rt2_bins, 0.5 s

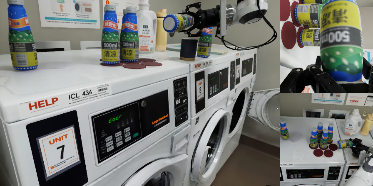R 654 -342 168, 75 63 -19, 16 10 98, 63. Camera 202 432 145, 61 -72 -33, -75 -66 5

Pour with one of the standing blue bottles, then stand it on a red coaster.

0 128 128 128 128 127 128 186
